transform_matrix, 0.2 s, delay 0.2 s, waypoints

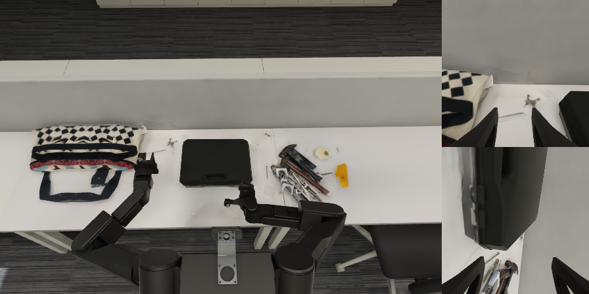R 411 -98 141, 90 11 -42, 42 6 91, 66. L 554 344 210, 99 0 -16, 1 -100 0, 33. Camera -128 25 1306, 55 -2 -84, -2 -100 1
right matrix: -0.126 0.419 0.899 0.411 0.992 0.058 0.112 -0.098 -0.005 0.906 -0.423 0.141; gripper: 0.066
left matrix: 0.164 0.005 0.987 0.554 0.004 -1.000 0.005 0.344 0.987 0.003 -0.164 0.210; gripper: 0.033

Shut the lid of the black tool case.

right matrix: -0.123 0.420 0.899 0.411 0.992 0.055 0.110 -0.099 -0.004 0.906 -0.424 0.143; gripper: 0.067
left matrix: 0.161 0.006 0.987 0.554 0.004 -1.000 0.005 0.344 0.987 0.003 -0.161 0.211; gripper: 0.034
